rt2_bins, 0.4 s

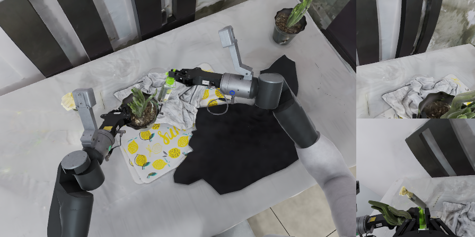R 547 -81 275, 65 73 -22, 46 -61 -64, 9. L 554 85 177, 65 -52 -55, -47 -85 26, 8. Camera 194 68 973, 31 -14 -94, -42 -91 0

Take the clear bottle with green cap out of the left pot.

0 106 130 122 71 87 143 255 128 128 128 128 128 128 255
